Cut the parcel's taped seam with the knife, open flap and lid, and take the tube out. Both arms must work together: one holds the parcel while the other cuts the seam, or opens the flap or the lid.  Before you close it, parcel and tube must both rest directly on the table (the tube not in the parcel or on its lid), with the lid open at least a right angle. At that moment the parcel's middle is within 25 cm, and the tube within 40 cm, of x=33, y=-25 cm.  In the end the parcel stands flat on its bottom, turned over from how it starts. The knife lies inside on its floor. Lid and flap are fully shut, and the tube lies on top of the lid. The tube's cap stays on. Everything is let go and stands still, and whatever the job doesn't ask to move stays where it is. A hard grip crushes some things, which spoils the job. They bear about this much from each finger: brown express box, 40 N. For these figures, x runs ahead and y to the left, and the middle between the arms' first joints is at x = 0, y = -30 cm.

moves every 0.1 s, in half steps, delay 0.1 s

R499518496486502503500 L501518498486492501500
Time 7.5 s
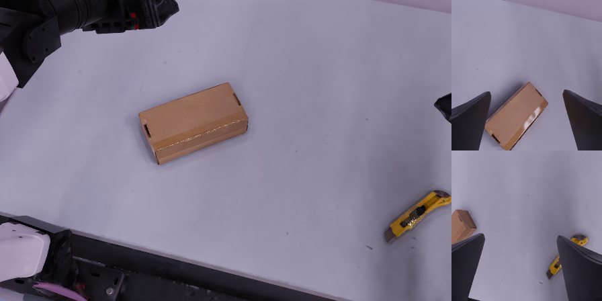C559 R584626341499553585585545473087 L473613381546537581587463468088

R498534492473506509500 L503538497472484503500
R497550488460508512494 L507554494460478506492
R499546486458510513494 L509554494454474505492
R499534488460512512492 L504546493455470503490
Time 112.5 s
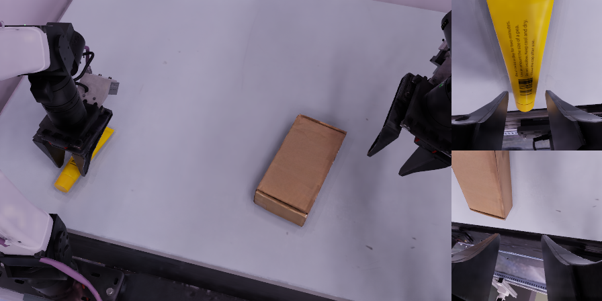C559 R561645334473595513585530457050 L433676347499600495594499466045

L500520518508500498500
L501510514506502499500
L502506508504502499476
L500504502502502500476
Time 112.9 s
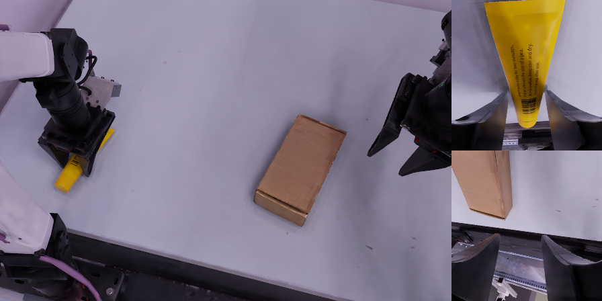C559 R561645334473595513585530457050 L433679349499600498594500466041

L500504500500502500483
L500502500500502500493
L502502500500502498494
L502502500500502498494
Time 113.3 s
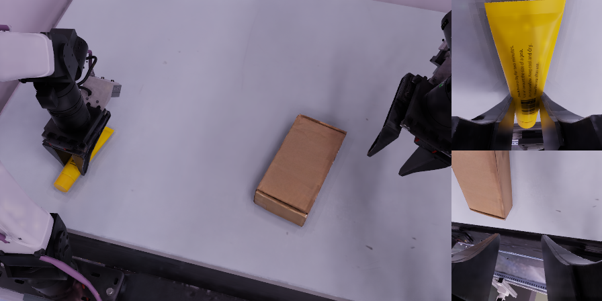C559 R561645334473595513585530457050 L433680349499600499594500466027

L502502500500502498504
L516460498
L528418497
L549390498502502500500
L566370502504502499500
L581396494502502500500
L586430481
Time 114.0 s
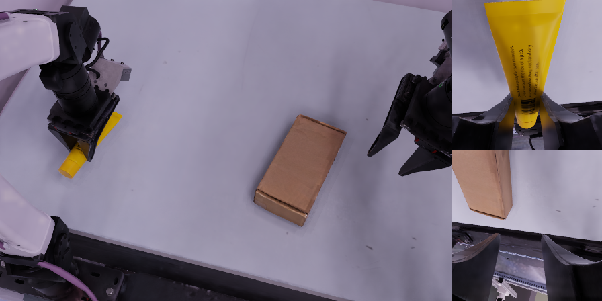C559 R561645334473595513585530457050 L440668351500600502592501461027

L582458473492496500500
L583468477494494500500
L587472487498492499500
L593476491500492498500
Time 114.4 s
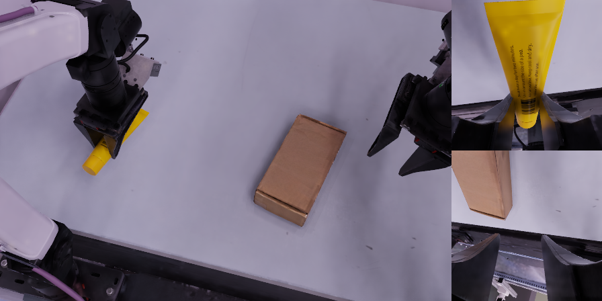C559 R561645334473595513585530457050 L452663348499600499591501458027

L599478494500494498500
L599478494500494498500
L598478494500492498500
L598478494500492498500
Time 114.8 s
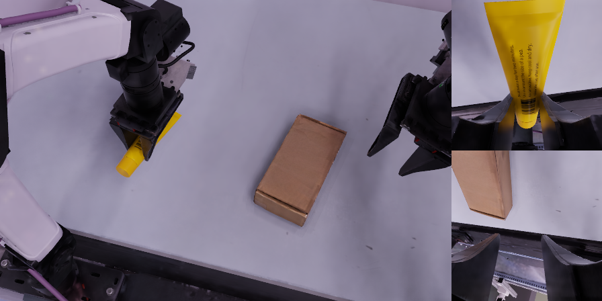C559 R561645334473595513585530457050 L467662347499600499590501456027

L597476492502492500500
L597478492502494500500
L599478492
L597478492500494500500
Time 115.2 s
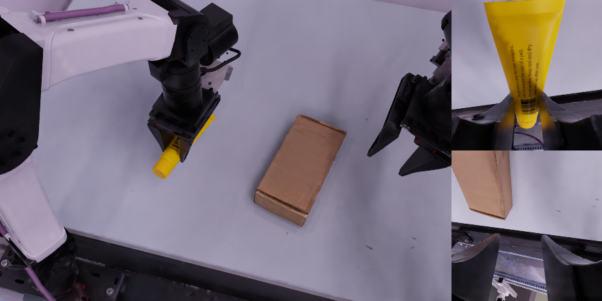C559 R561645334473595513585530457050 L482662346499600499589501455027

L595478493500494500500
L595476491500496500500
L594476487
L592476488500498500500
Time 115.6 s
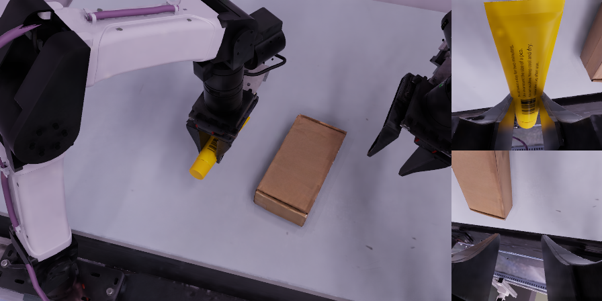C559 R561645334473595513585530457050 L497662346499600500589501454027

L592478488
L591478486
L589478486498498500500
L589482484
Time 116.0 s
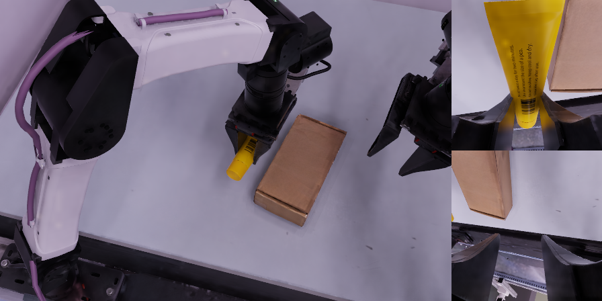C559 R561645334473595513585530457050 L512661345500600501588501453027

L586488483
L584492481
L571508480
L559522481
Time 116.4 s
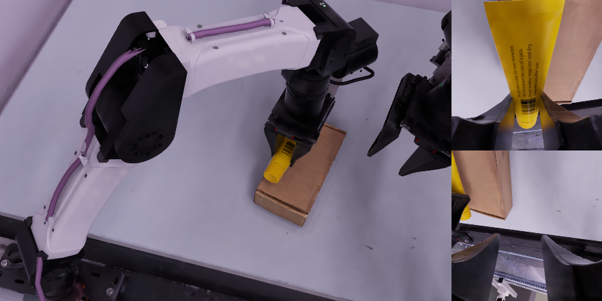C559 R561645334473595513585530457050 L527663344500600501588500452027

L533520482497496503500
L516512488
L508498492
L508500492
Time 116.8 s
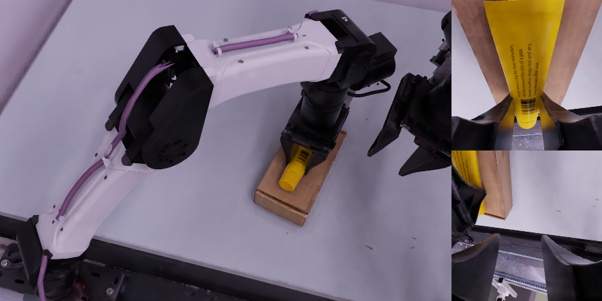C559 R561645334473595513585530457050 L531667343499600500588501452027

L506500492500498500524
L506498490500498500524
L506498490500498500519
L504500491
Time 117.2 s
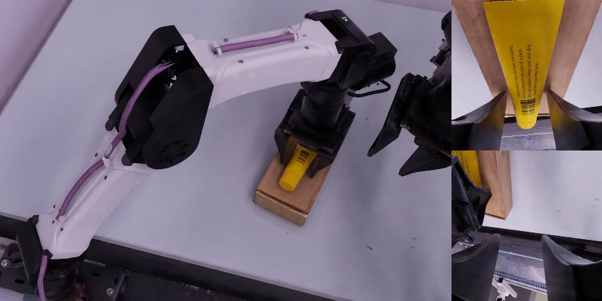C559 R561645334473595513585530457050 L532667343499600500588501453049

L504498493
L503500495
hold
L500460500
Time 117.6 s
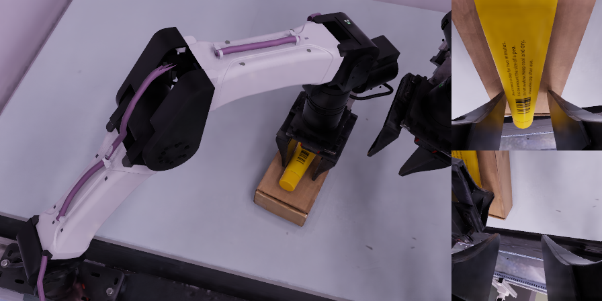C559 R561645334473595513585530457050 L532667342499600500588501453050

L500418502
L478398503
L449396502
L408426496496500507500
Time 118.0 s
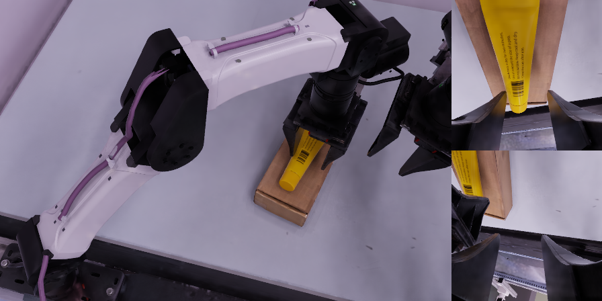C559 R561645334473595513585530457050 L534660343501600501588499453050

L395434499497502505500
L400436511
L430446517503502495500
L451456518504504493500
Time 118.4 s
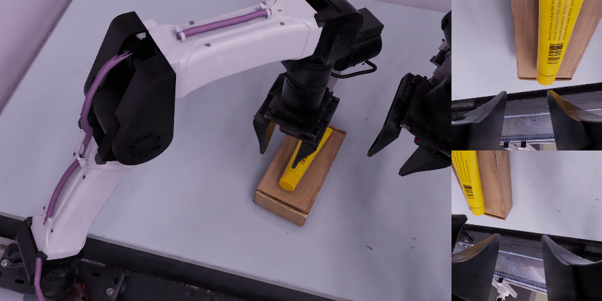C559 R561645334473595513585530457050 L521654341495600497589503455050

L460466514504506493500
L455472511505506495500
L458468513504504493500
L465464515506502490500
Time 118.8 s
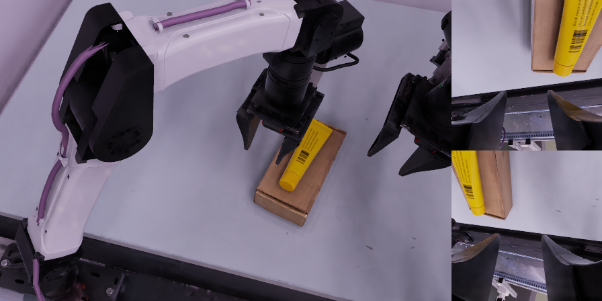C559 R561645334473595513585530457050 L515652341495600497589503454050

L471464515506504490500
L472468513506504492500
L474472513504504493500
L472472511505504495500
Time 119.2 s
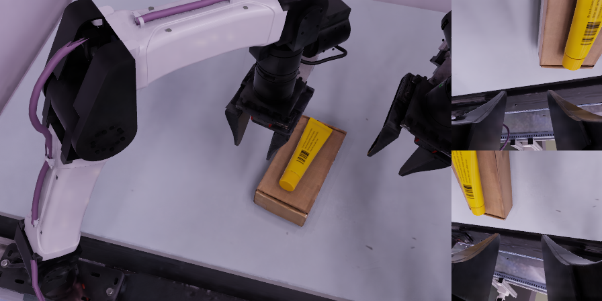C559 R561645334473595513585530457050 L511650342496600497589502454050

L476472512504502493500
L480472511506502492500
L486474510506502492500
L488476509506504492500
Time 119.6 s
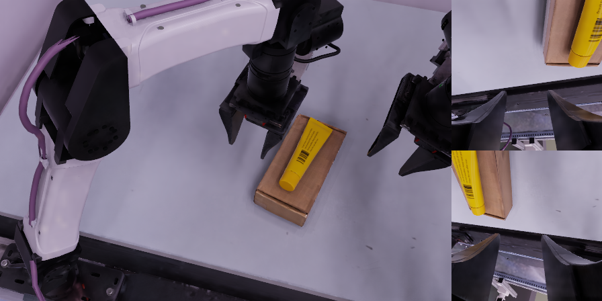C559 R561645334473595513585530457050 L509650342496600497589502454050

L490476511505504495500
L490476509505504495500
L490478509505502495500
L493482506
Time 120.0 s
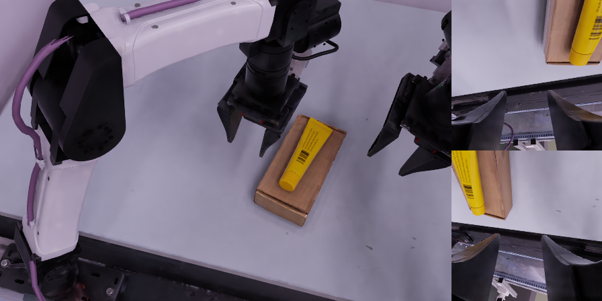C559 R561645334473595513585530457050 L509649343498600498588501453050

L495492503
hold
L498508500
L498508500
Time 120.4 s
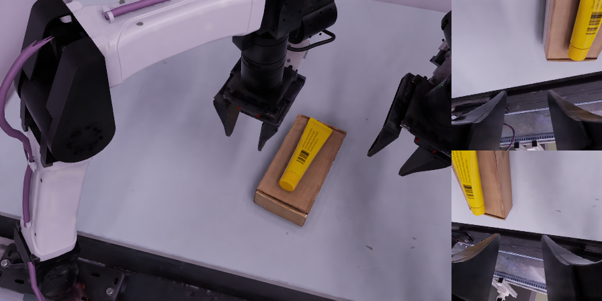C559 R561645334473595513585530457050 L508646344500600500588500453050

L500508498
L500508498
L500508498
L500506498
L500506500
L500506500
L500506500
L500504500
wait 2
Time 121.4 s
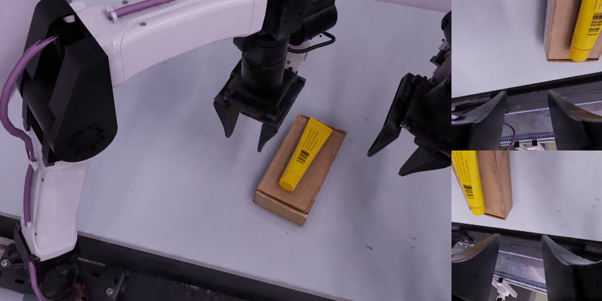C559 R561645334473595513585530457050 L508647344499600499588500453050

hold
hold
hold
hold
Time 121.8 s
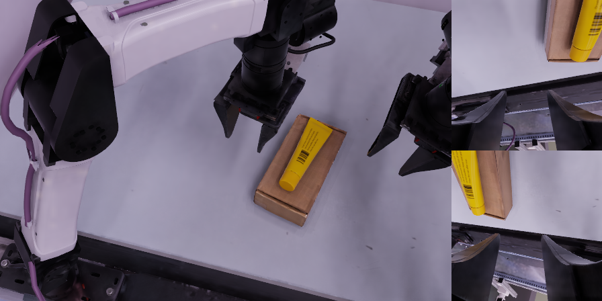C559 R561645334473595513585530457050 L508647344499600499588500453050

hold
hold
hold
hold
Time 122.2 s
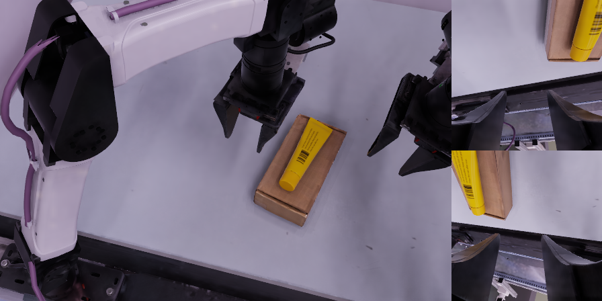C559 R561645334473595513585530457050 L508647343499600499588501453050

hold
hold
hold
hold
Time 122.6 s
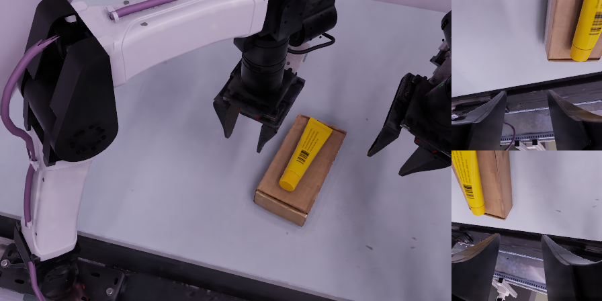C559 R561645334473595513585530457050 L508647343499600499588501453050

done
